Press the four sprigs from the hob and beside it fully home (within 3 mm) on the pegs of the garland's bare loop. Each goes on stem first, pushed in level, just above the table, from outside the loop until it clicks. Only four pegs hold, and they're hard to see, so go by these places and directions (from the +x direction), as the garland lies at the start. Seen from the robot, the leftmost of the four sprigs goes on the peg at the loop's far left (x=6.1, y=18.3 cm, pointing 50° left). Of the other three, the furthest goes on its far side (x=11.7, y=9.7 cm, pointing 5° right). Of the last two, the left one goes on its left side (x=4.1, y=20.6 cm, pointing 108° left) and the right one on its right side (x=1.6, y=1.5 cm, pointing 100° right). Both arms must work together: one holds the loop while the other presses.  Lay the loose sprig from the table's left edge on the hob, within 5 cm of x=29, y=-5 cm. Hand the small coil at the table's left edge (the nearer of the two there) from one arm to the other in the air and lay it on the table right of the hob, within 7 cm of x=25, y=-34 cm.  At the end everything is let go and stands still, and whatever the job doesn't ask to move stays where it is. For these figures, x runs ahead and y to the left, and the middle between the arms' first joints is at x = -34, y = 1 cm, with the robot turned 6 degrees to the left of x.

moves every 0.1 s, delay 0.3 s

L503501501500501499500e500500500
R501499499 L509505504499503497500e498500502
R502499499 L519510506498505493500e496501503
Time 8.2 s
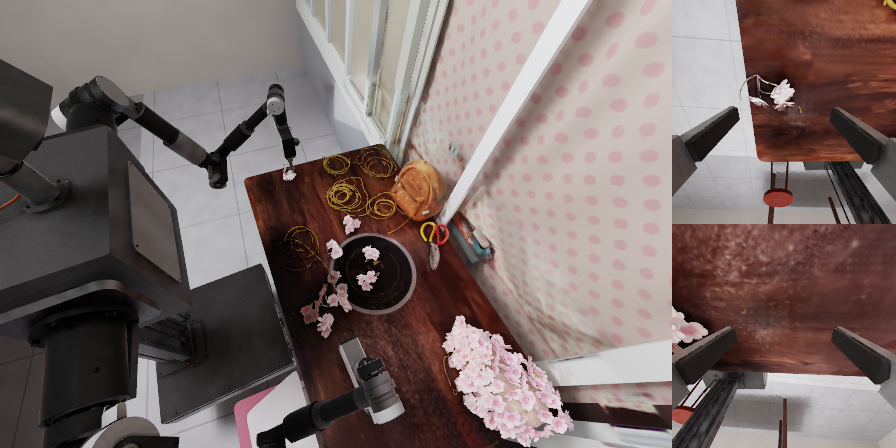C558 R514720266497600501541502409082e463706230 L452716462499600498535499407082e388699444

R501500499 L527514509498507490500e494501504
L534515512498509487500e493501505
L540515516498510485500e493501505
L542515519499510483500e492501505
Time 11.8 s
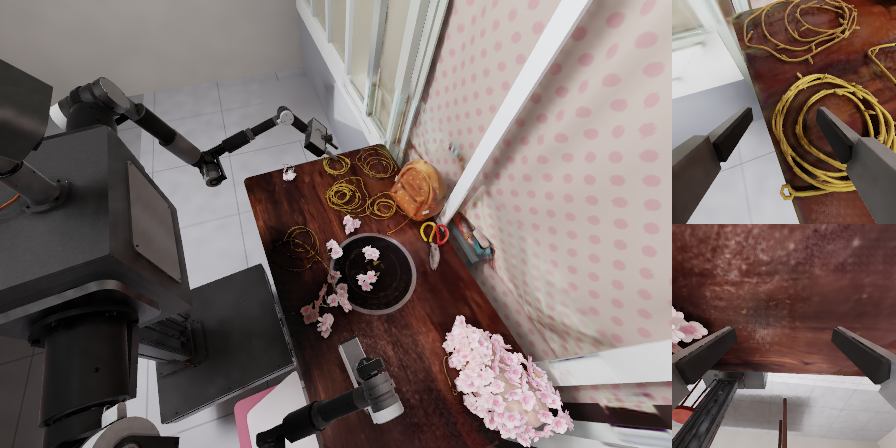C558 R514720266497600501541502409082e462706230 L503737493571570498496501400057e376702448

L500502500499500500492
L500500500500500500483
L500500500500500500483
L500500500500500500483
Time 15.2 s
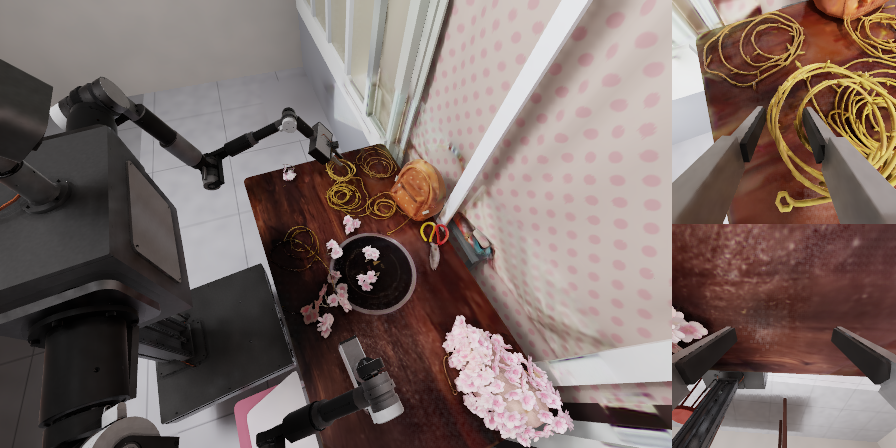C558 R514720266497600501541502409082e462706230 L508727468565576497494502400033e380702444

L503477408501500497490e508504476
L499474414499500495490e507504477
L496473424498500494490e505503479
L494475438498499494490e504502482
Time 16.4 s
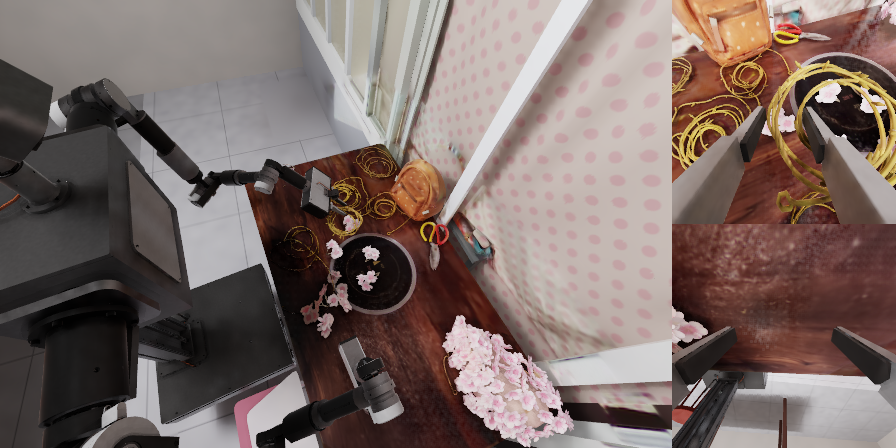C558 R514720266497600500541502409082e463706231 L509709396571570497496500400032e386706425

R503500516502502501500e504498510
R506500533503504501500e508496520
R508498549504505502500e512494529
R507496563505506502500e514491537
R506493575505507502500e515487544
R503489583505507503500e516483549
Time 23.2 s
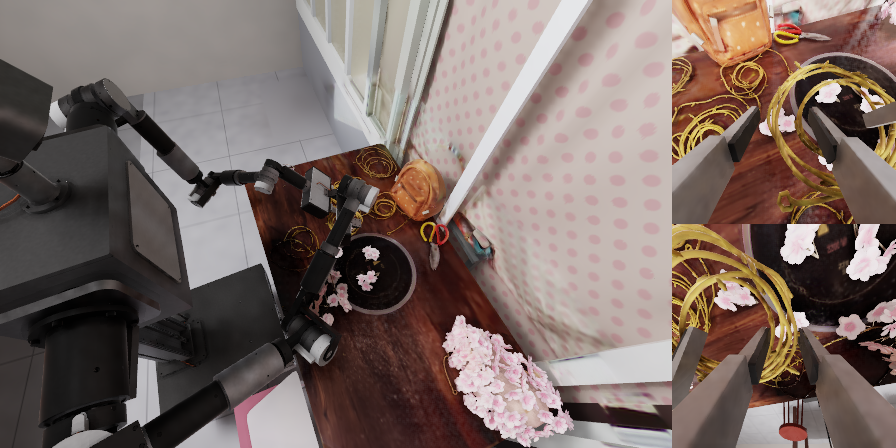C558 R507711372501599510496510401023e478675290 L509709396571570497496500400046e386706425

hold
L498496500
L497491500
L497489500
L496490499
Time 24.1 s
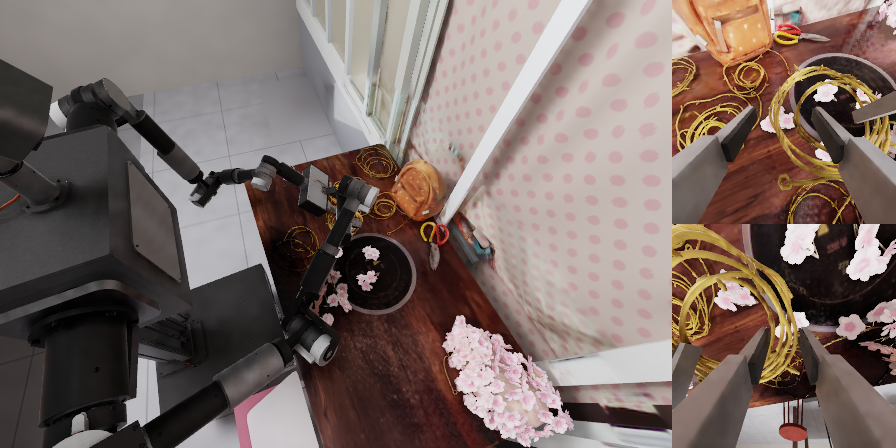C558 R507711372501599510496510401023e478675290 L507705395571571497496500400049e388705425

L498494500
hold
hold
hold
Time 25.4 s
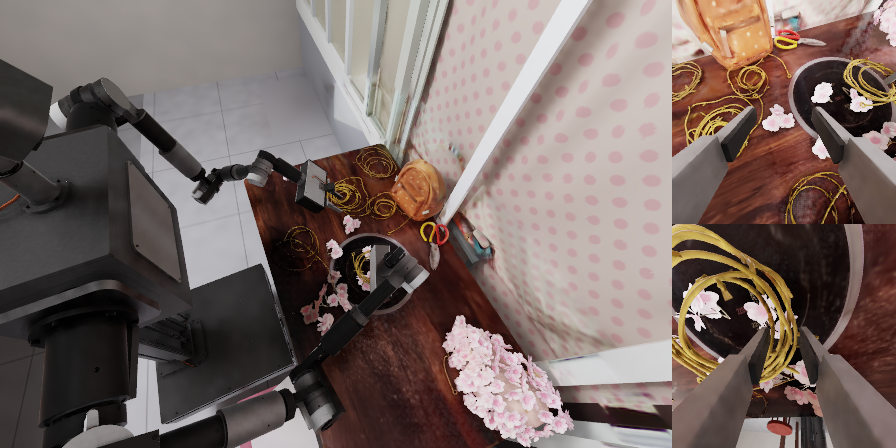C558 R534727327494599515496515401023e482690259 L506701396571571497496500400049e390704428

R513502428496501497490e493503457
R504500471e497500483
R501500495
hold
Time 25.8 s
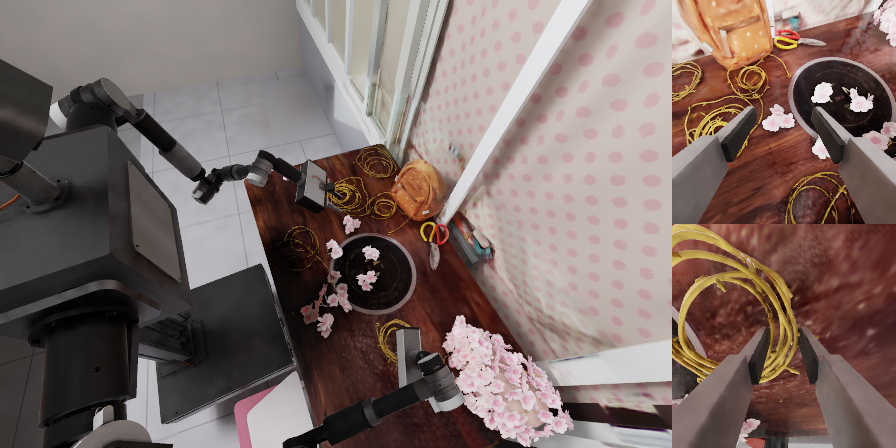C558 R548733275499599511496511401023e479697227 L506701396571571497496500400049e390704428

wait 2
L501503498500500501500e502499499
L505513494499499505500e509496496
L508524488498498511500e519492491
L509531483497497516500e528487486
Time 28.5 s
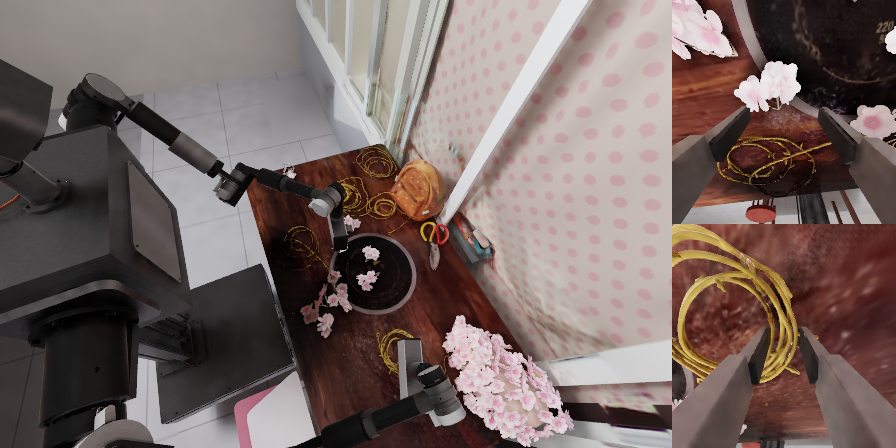C558 R548735271500600510496510401023e478697223 L502730374500600499517499402065e424678411

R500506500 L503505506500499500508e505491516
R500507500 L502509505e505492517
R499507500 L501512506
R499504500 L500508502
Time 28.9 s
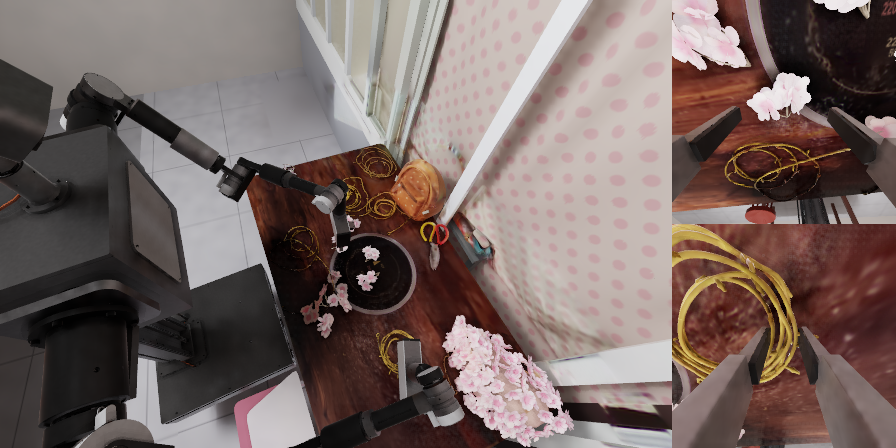C558 R548737271500599510496510401023e477698223 L504731377500600499519499402079e425675415

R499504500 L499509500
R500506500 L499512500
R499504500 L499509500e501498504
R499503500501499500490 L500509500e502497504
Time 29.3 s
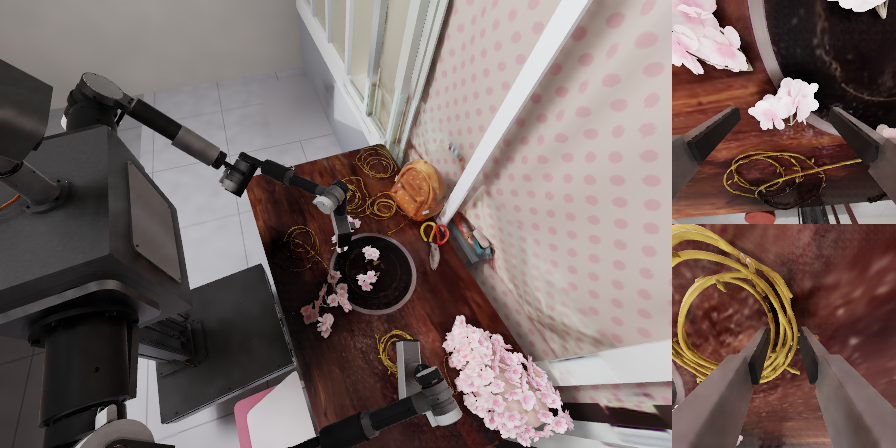C558 R548739271500599510496510401023e477698223 L505734378501600499519499402080e426674419

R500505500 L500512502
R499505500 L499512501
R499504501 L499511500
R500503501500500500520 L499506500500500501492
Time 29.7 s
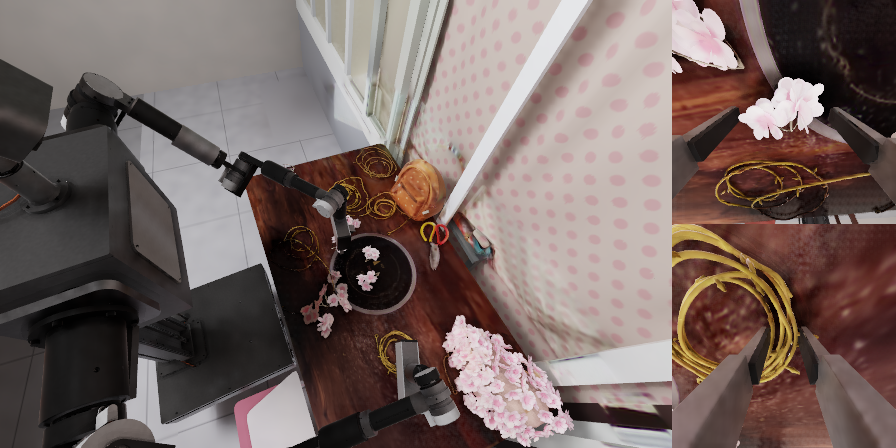C558 R548741271500599511497511401023e476699223 L505738378501600499519499402080e426674420

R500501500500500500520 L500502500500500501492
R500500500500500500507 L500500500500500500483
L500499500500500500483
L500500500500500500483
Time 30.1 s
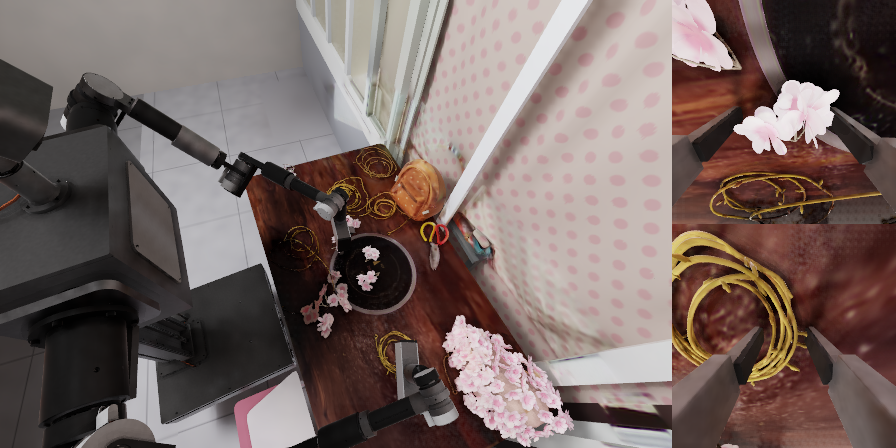C558 R548742271500599511497511401038e475699222 L504742379500600500520500402074e425675420

L500500500500500500483
L500500500500500500483
L500500500500500500492
L500500500500500500492
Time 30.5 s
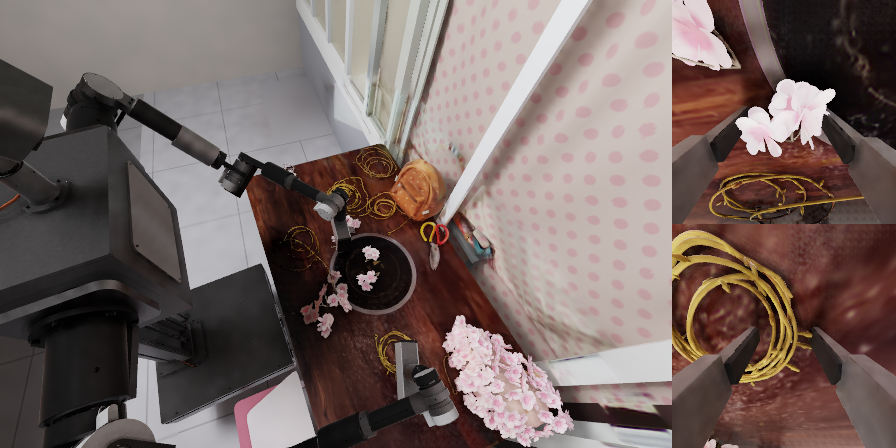C558 R548742271500599511497511401042e475699222 L504742379500600500520500402059e425675419

R500495500 L500497500500500500492
R500490500 L500493500
R500488500 L500491500
R500488500 L501491500
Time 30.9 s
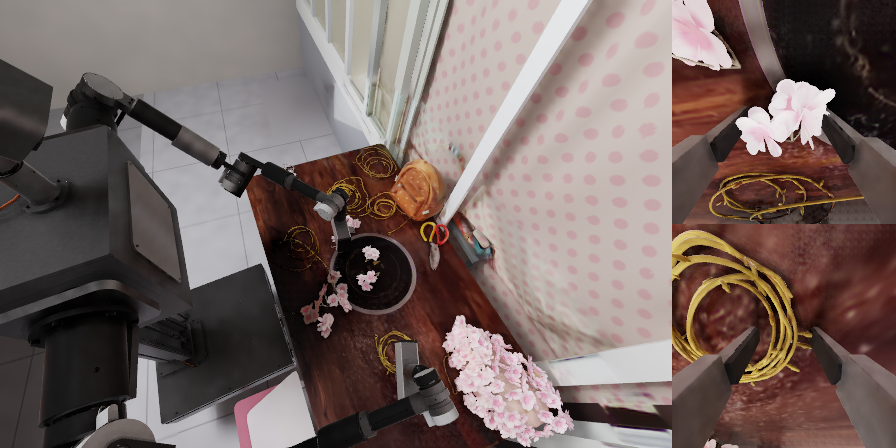C558 R548742271500599511497511401042e475699223 L504742379500600500520500402059e426675419

R501488500 L501492500
R501487500 L500492500
R501487500 L500492500
R501488500 L501491500
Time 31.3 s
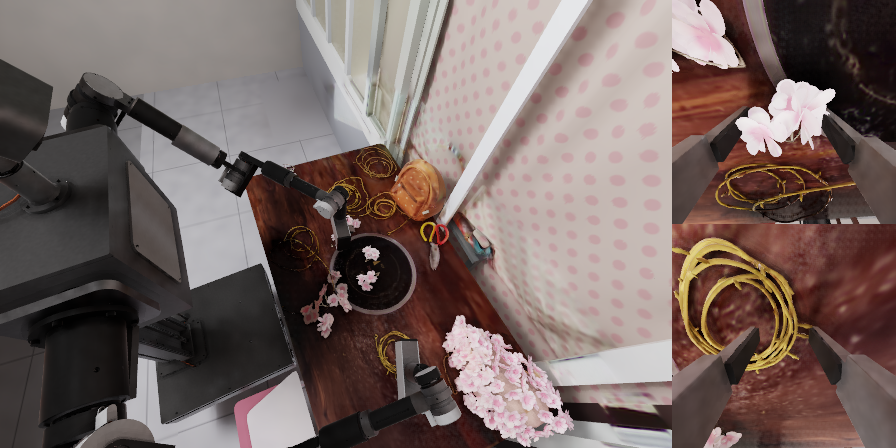C558 R547738271500599511497511401042e477698223 L504739379500600500519500402059e426674420

R500488500500500500505 L500491500
R500487500500500500505 L500491500
R501487500 L501492500
R501488500 L501492500
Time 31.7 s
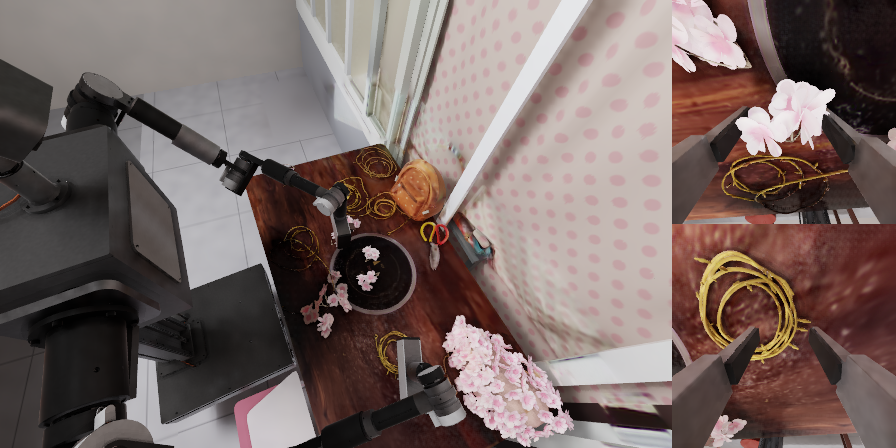C558 R547733271500599511497511401044e479697223 L504736379500600500519500402059e427673420

R501488500500500500505 L500491500
R501488500500500500505 L500491500
R501492500 L501495500
R500497500 Le502497504
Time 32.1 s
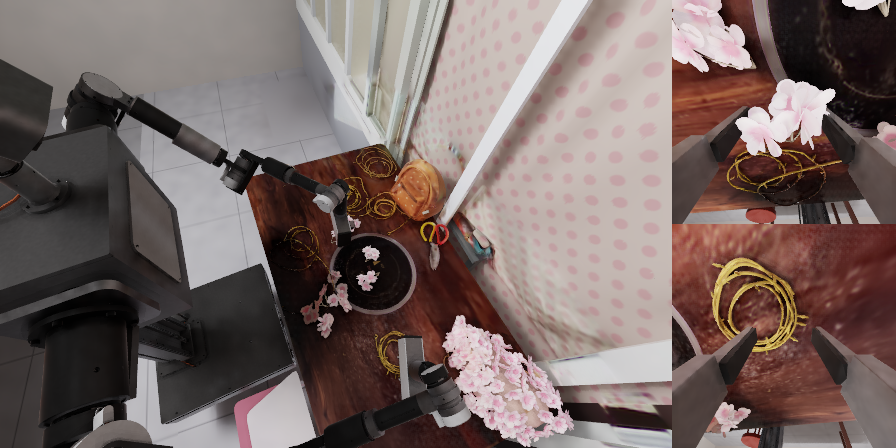C558 R547728272500599511498511401048e481696224 L504732379499600500519500402059e427672420

Le501497504
hold
hold
hold
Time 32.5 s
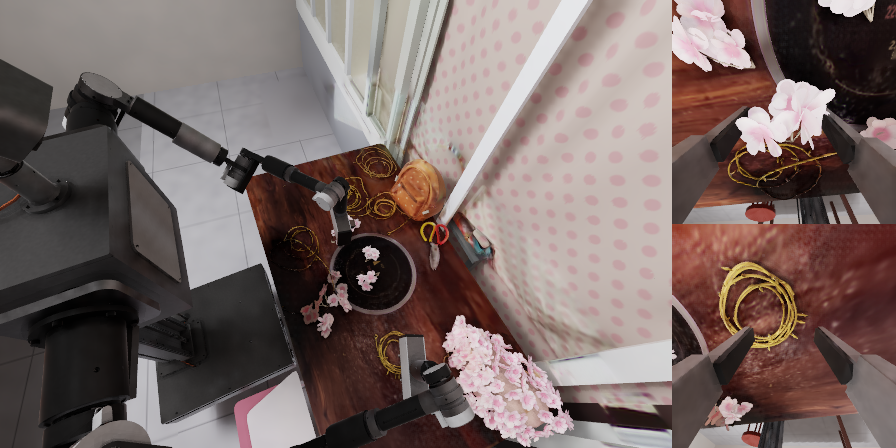C558 R548725272500599511498511401051e482695224 L504730378500600499519499402059e428671421

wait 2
L499500500e499502501
L496501500500497500490e496505501
L492502501500492500490e493510502
L488502502499489499490e489515503
L485503504498486499490e485519504
L481504506498482500490e482522504
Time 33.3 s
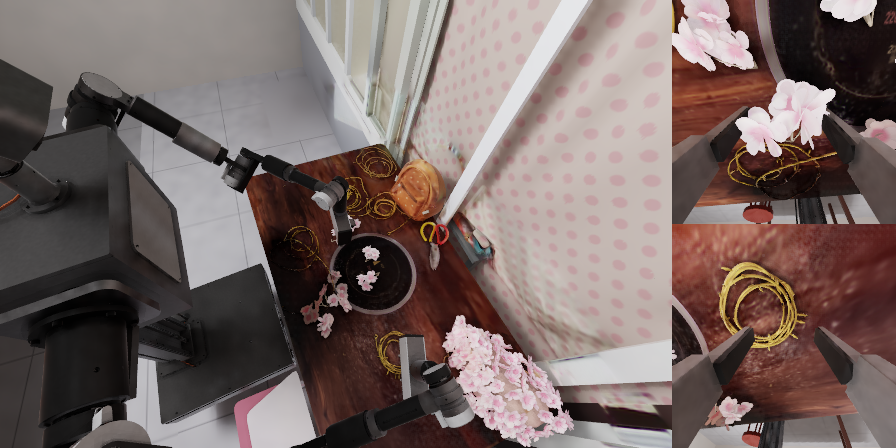C558 R548725272500599511498511401051e482695224 L504729378500600500523500403059e427672421

L479503508498479500490e479524503
L476503510498477499490e476526503
L473503513498474499490e473527504
L471503516498472500490e471527503
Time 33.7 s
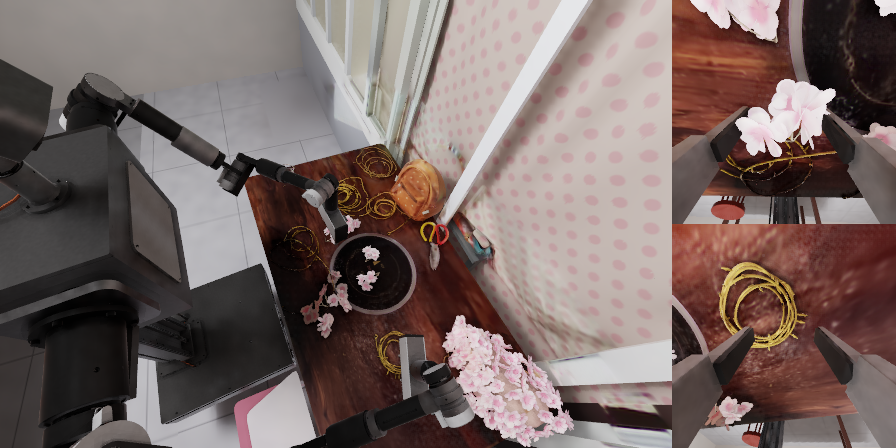C558 R548725272500599511498511401051e482695224 L497730381501600498546497411059e421680423

L470502518498471500490e469526502
L467501520498470500490e467525502
L465501522498470500490e466524502
L465501523499470500490e465522501
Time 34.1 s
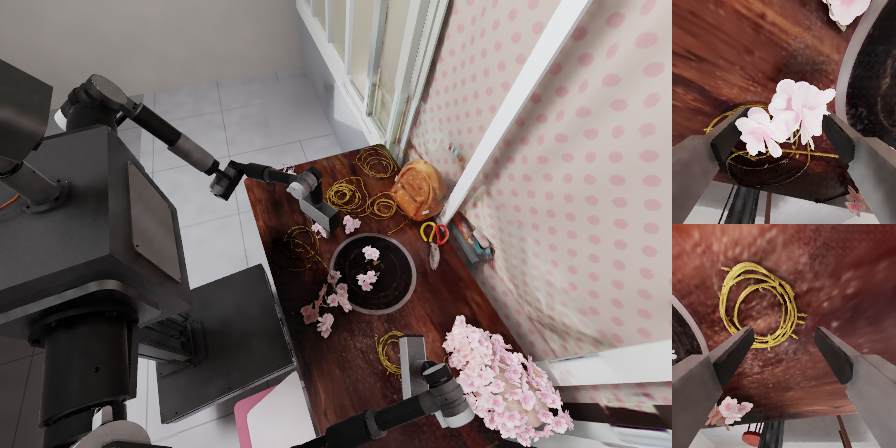C558 R548725272500599511498511401051e482695224 L486731387504600496577495437059e409691424

L465501524499471500490e466520500
L465500523499472500490e467518500
L466499523499473500490e469515500
L469499521499476500490e472512500
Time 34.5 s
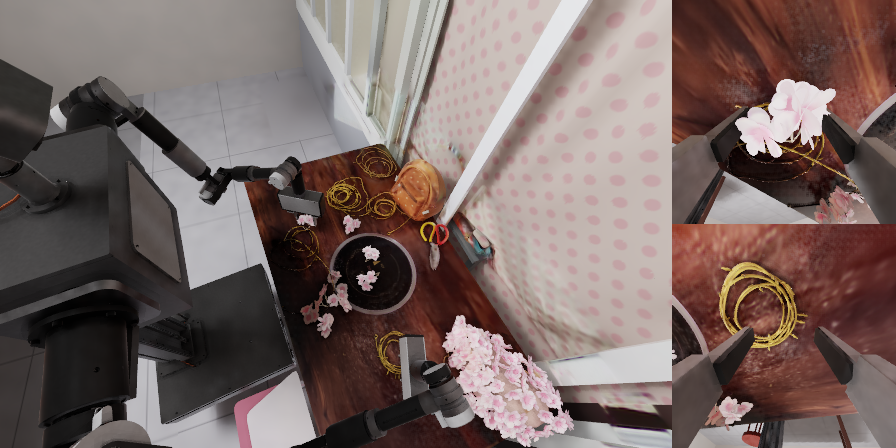C558 R548725272500599511498511401051e482695224 L472731397506600496597493478059e396701425

L473499518499480500490e476510500
L477499514500484500490e480507500
L483499510500488500490e486505500
L490500506500493500490e492503500
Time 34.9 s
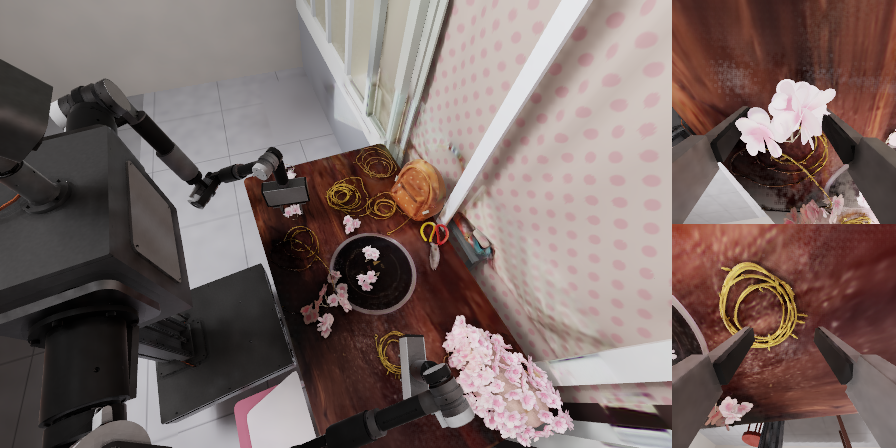C558 R548725272500599511498511401051e482695224 L459730406507600497598493516059e384707425

L496500502e497501500
hold
hold
hold
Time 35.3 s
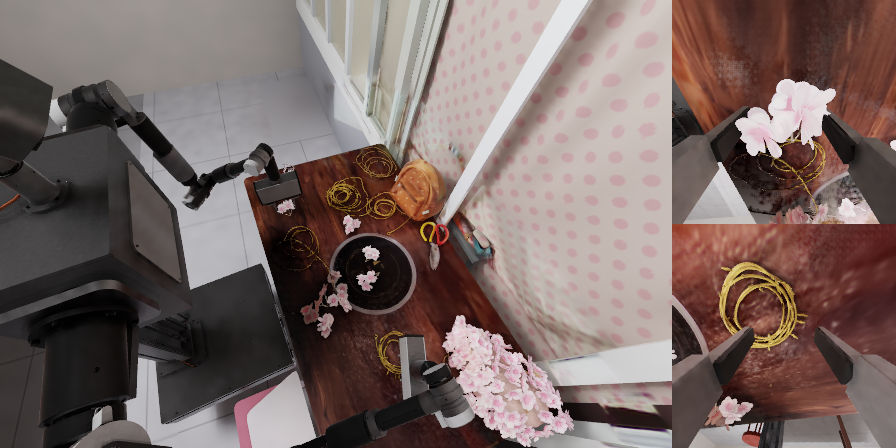C558 R548725272500599511498511401051e482695224 L453730410508600498595493531059e378709425

hold
R500501502e500500501
R497502508500502500500e499501505
R493504517500504501500e498503509
R489505527500505501500e497503514
R486506535500507501500e495504518
R482506541501508501500e494505522
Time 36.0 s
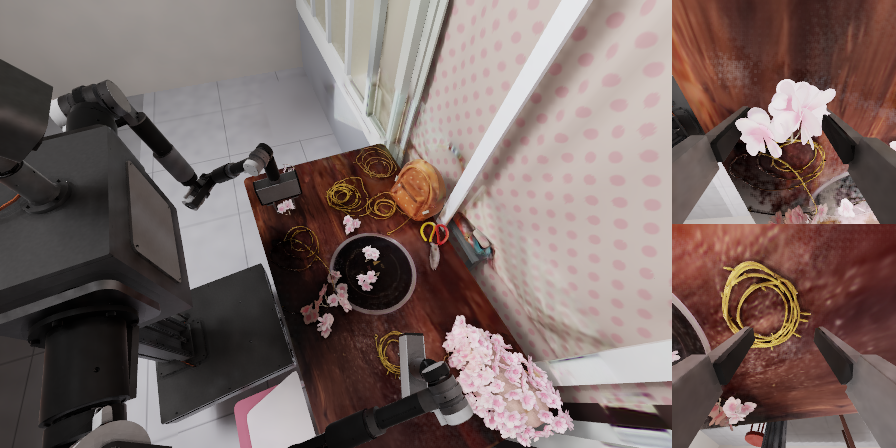C558 R547725274500599511495511401051e482695226 L453730410508600498595493531059e378709425

R478505547501508501500e493505525
R474505552501509502500e492505528
R470504556501510502500e491504531
R467502559502511501500e489504532
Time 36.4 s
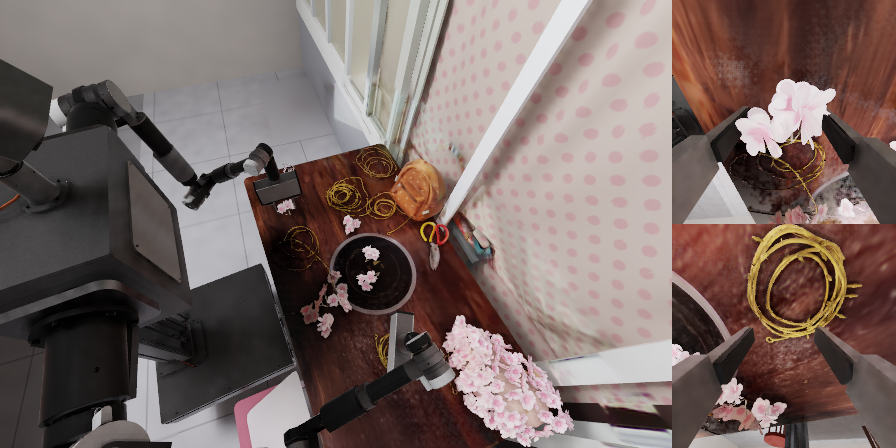C558 R540728289499599511483511402051e480697234 L453730410508600498595493531059e378709425

R464500560502511501500e487503532
R461498560502511501500e487502533
R459495560503511501500e486501533
R457493558503511501500e485500533
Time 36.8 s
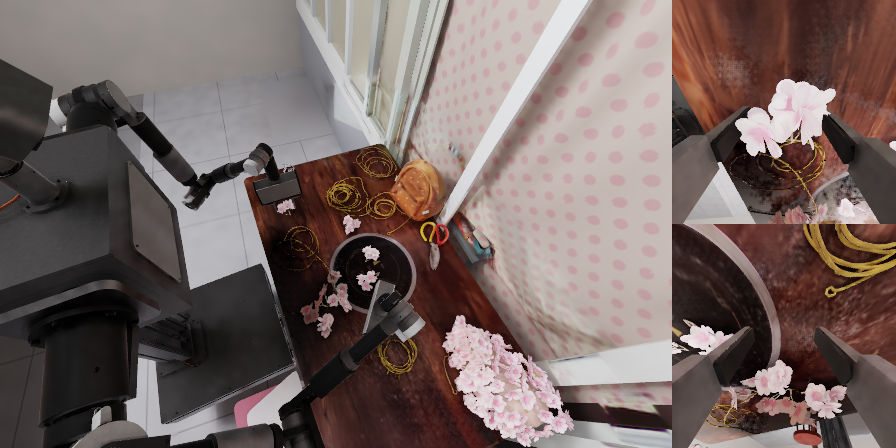C558 R528729312499599513466512407051e475699246 L453730410508600498595493531059e378709425

R456491555503511501500e485499532
R455490553504510501500e484498530
R456489549504510501500e485498528
R458488544504509501500e485497526
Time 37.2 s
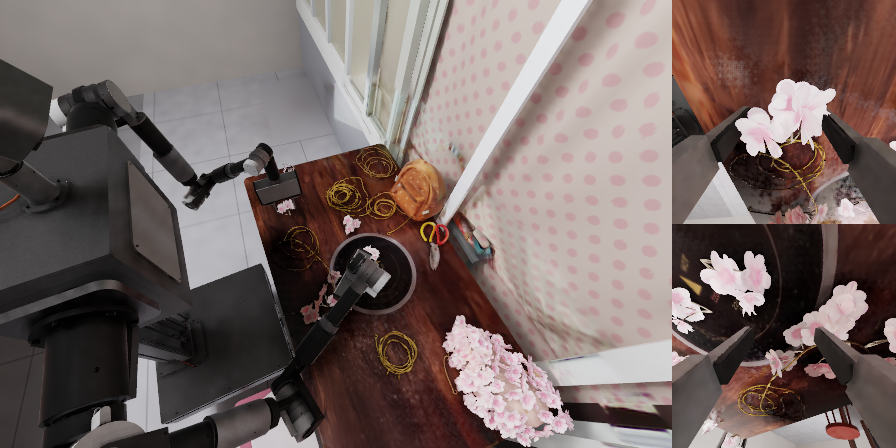C558 R511727336500599517449515415051e470699259 L453730410508600498595493531059e378709425

R461487539503508501500e486496524
R464488533503507501500e488496521
R469489528503506501500e489497516
R475491521503505501500e491497513
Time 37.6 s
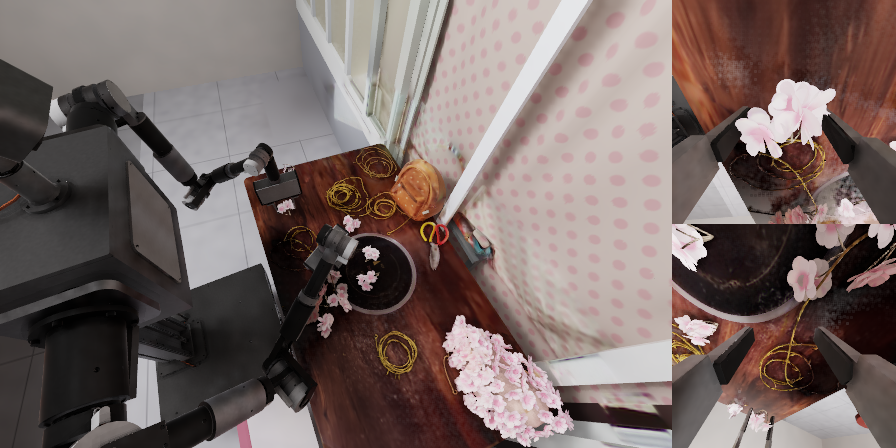C558 R493722356502597522436518425051e464698270 L453730410508600498595493531059e378709425

R481493516502503501500e493498509
R489496509501502500500e496499506
R496498504e498500502
R499500501
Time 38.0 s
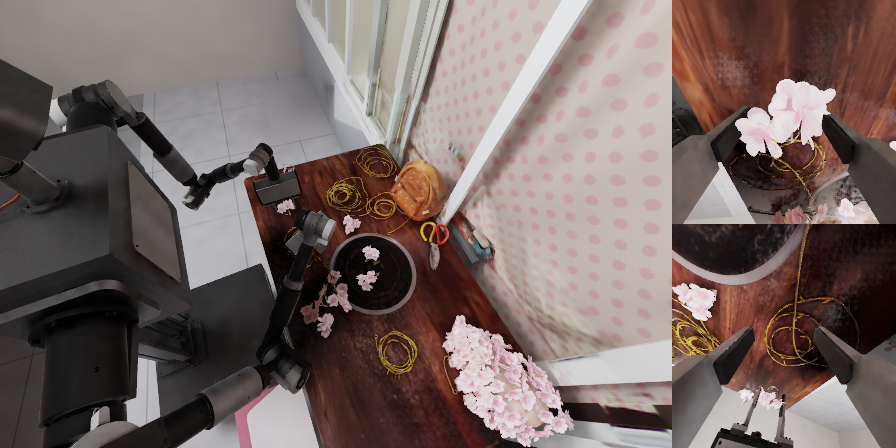C558 R481718367502596526429520432051e460697277 L453730410508600498595493531059e378709425

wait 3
R500506499 L499502500500500501505
R501511498 L498505500
R501510498 L499504500
R500511498499499501495e508501492 L499504500500501500500
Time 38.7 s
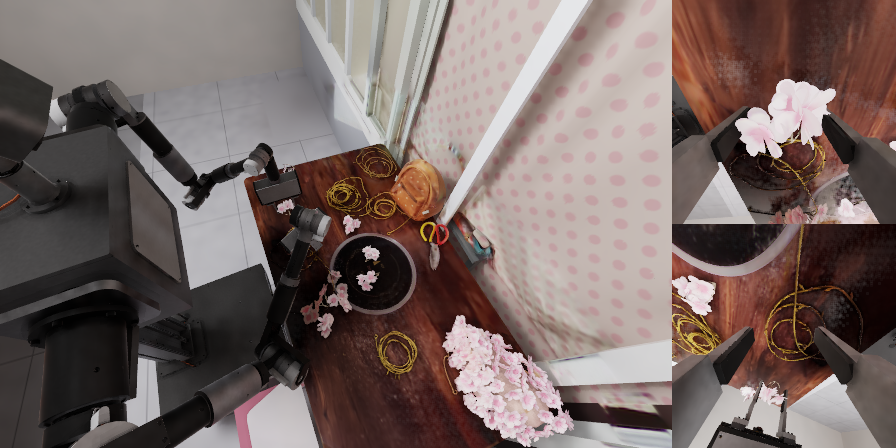C558 R480717368503596527428521433051e459696278 L453730410507600498595494531059e378709425

R500513498499499501495e510501490 L499505499
R503509498 L499504499
R501509499500500500493 L498504500501501501500
R500512500500499500495 L498505500
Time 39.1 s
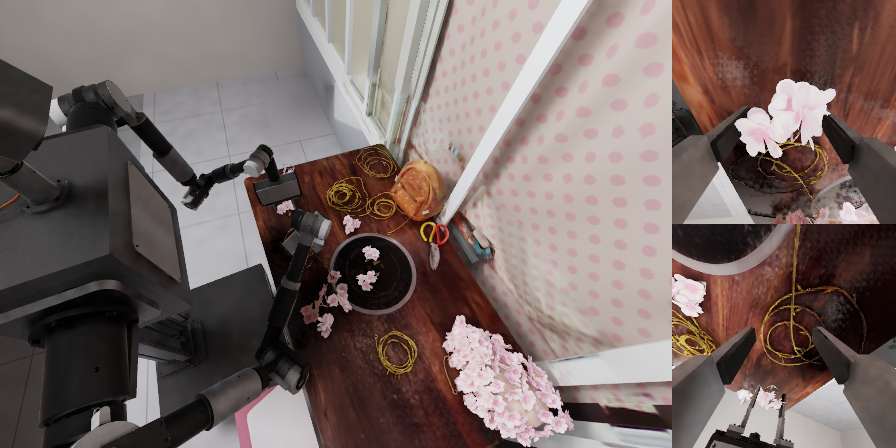C558 R479722368502596527429520433048e459698276 L452731410507600498595494531059e377709426

R500514499500499500494 L499506500
R500514499500499500494e505502491 L499506500
R500514498500499500493e506502491 L498506500500501501500
R503514498500500500495 L498506500
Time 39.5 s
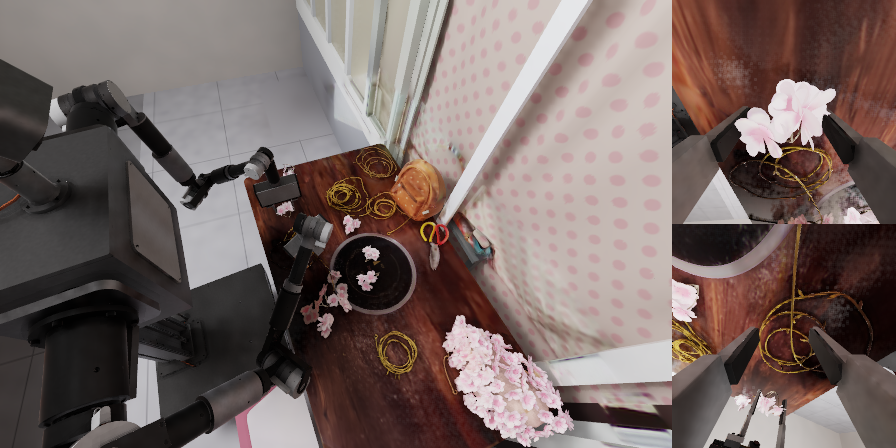C558 R480726368502596527429520433041e460699273 L452733410506600499595495531059e376709426

R502513499500500500494 L499506499e496502494
R500514499499499500495 L500506500e496502493
R500513499 L500506499
R500512499 L500505500
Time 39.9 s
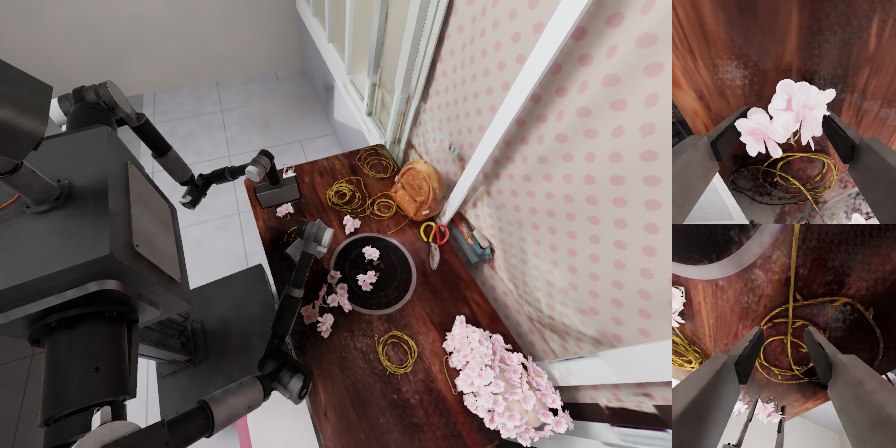C558 R481732368502596527430521432033e461700270 L451736410505600499595495530059e375710426

R500512499 L499506500
R500513499e504502493 L499506500
R500507499500500500495e505500494 L500506500
R501502499500500499495 L500506500
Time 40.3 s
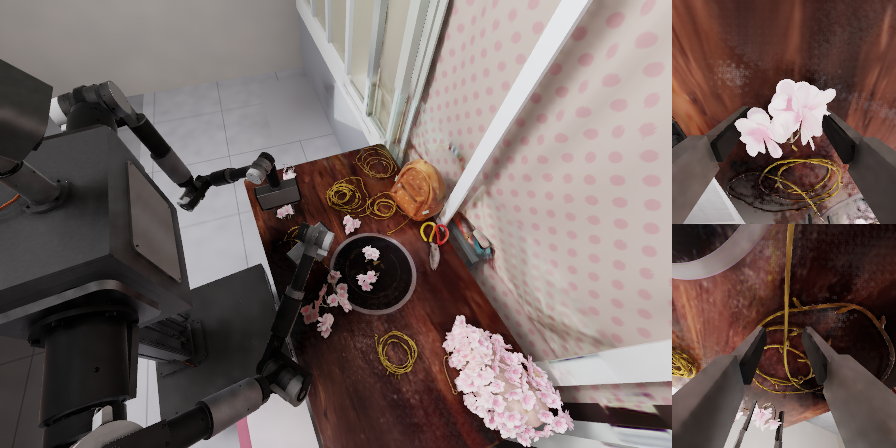C558 R480737367502596527430520431030e460701269 L451738410505600499595495529059e373710425

R500500500500500500490 L500506500
R500500500500500500490 L500506500
R500500500500500500490 L502503497
R500501500500500500491 L505501494
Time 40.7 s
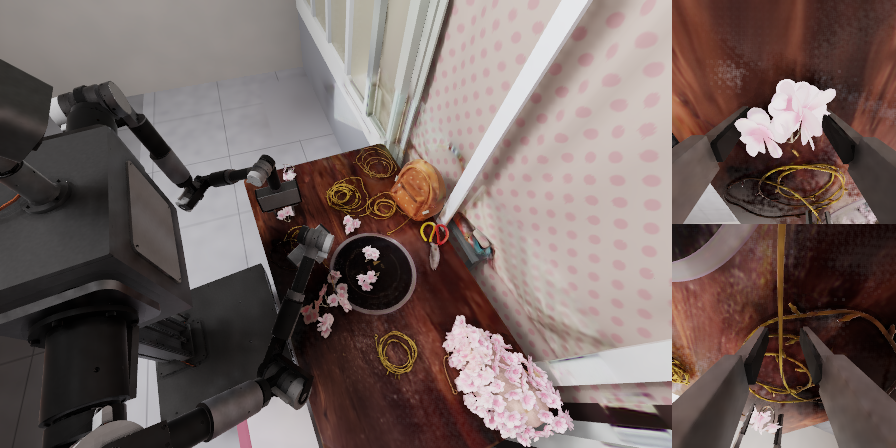C558 R480740367502596526430520431024e461701267 L451741409505600499595495529059e372711425

R500500500500500500493 L504500495
R500500500500500500495 L503500496
R501500500500500500495 L504500495
Re506498498 L504499495
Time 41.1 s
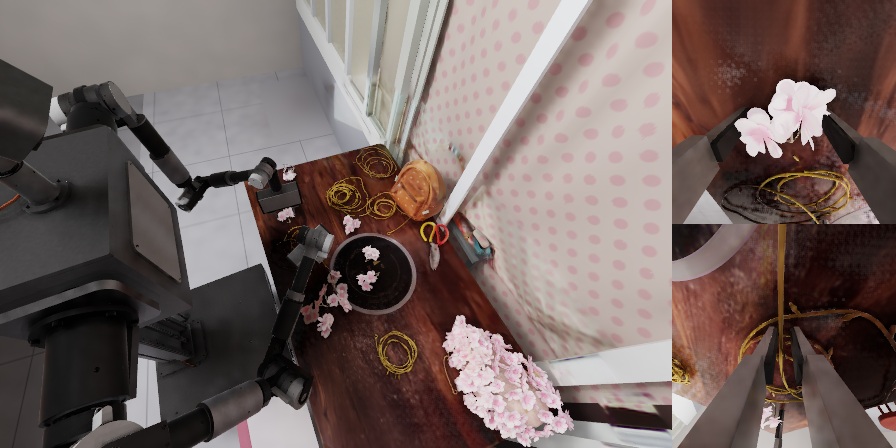C558 R480740367502596526430520431008e461701267 L451742409505600499595496529059e372711424

Re507498497 L504499495
L503499497
L502500497
R499500500500500500505 L502500497
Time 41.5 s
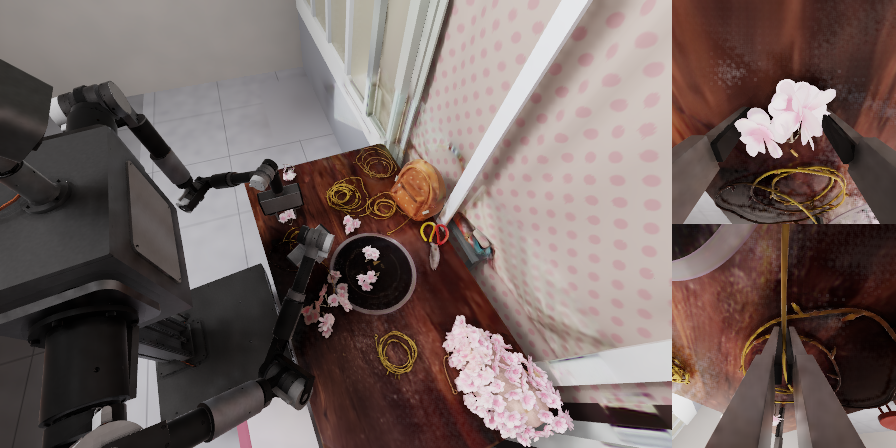C558 R480740367502596526430520431002e462701267 L453742407505600499596496529059e373711423

L503500497
L503500497
L503500497
L502500497
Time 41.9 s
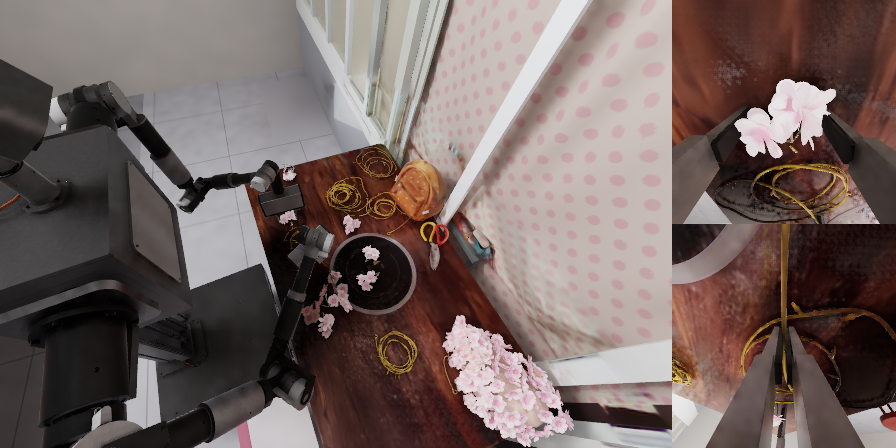C558 R481740367502596526430520432002e462701266 L453743406504600499596496529059e374710422

L501499498
L502499498
L502500497
L502500497
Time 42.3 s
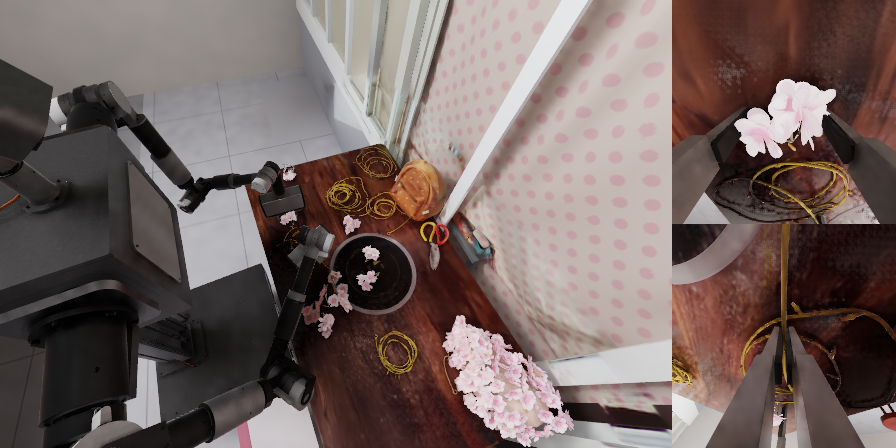C558 R481740367502596527430520432002e463701266 L454743405504600499596496529059e375710422

Re506498498 L502500498
Re506498498 L502500498
L502500498e500499505
L501499498e501499506
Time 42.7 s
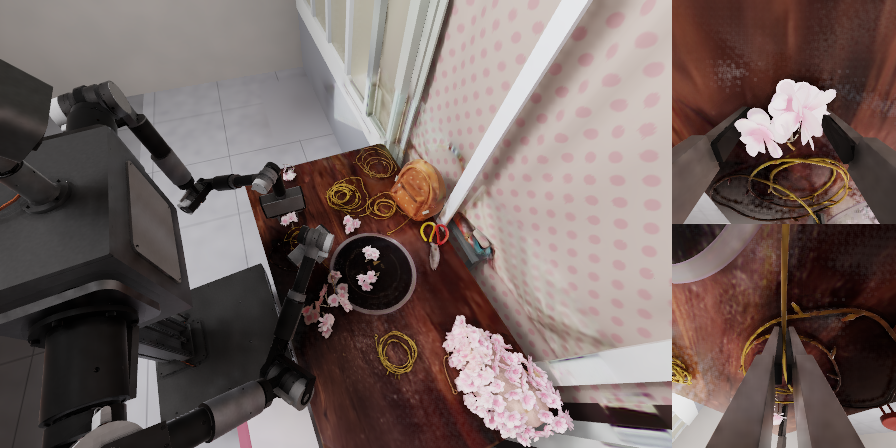C558 R481740367502596527430520432002e463700266 L455743404504600499596496529059e376710421

L502499499
L502500498
L502500498
hold
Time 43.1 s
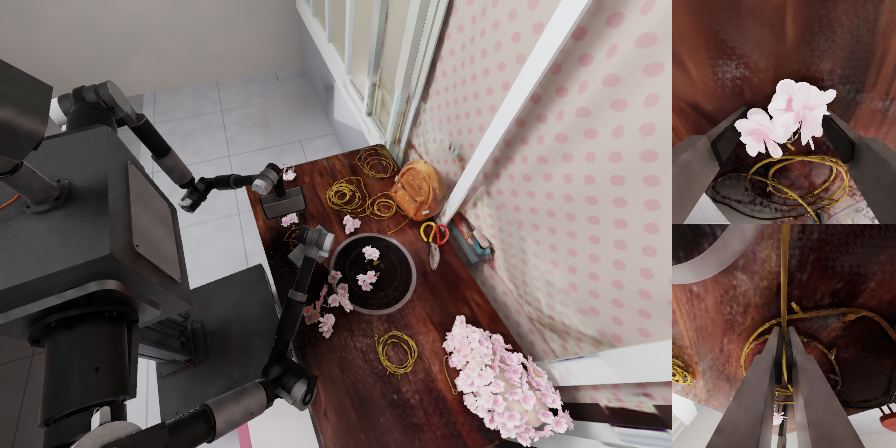C558 R481740367502596526430520432002e464700266 L455743403504600499596496529059e377710422

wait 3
L500500498500500499490
L500501498
L500502498
L500501497
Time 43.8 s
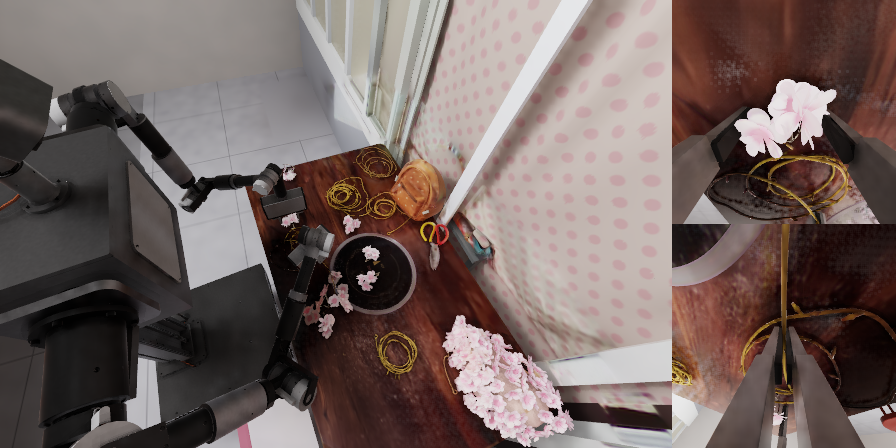C558 R481740367502596526430520432002e464700266 L456743403504600499596496529059e377710422

L500501497
L500501498
L500501498500499500490
L500501497
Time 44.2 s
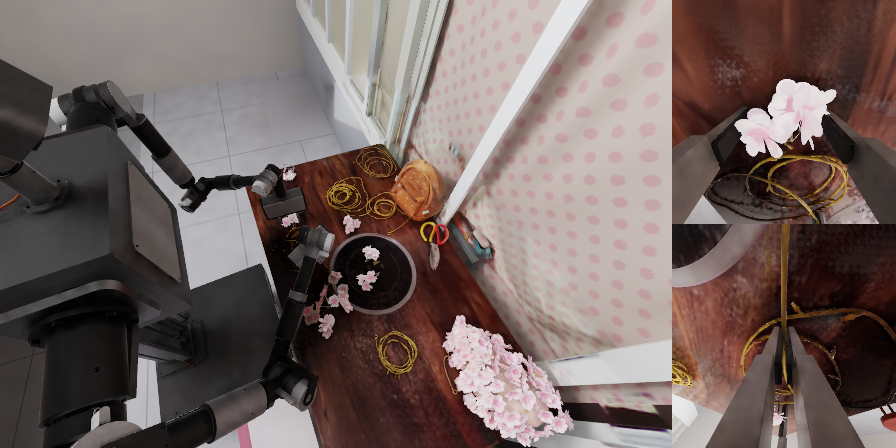C558 R481740367502597526430520432002e464700266 L456742403505600500596495529058e377710422

L500501496e502499505
L500501496e502499506
L500501497
L500502496499499501490
